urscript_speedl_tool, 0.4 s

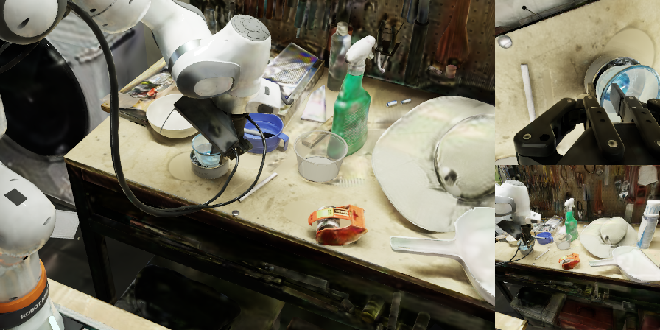R -58 878 1083, -19 97 18, -68 -26 69, 24. Camera 939, 0 64 77, 100 0 0

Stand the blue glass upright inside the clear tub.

speedl(in_tool([0.000, 0.000, -0.001, 0.00, 0.00, 0.00]), a=5)
rq_move(185)
